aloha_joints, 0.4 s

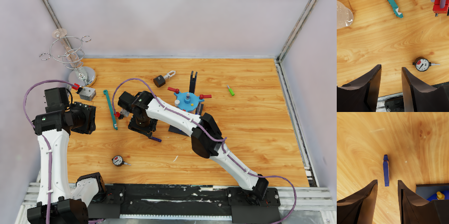R joints 59 145 139 -75 -1 -12, 256 112 57, 5 13 -99, 94 -33 1, 29. L joints 15 56 61 -63 17 25, 217 325 202, 56 -15 -82, -26 -97 0, 26. Camera -163 7 962, 50 3 -86, 2 -100 -2
[0.256, 0.984, 1.065, -1.093, 0.288, 0.444, 0.28, 1.030, 2.537, 2.419, -1.304, -0.012, -0.213, 0.32]

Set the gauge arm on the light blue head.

[0.256, 0.984, 1.065, -1.093, 0.288, 0.444, 0.28, 1.029, 2.527, 2.395, -1.298, -0.015, -0.211, 0.32]
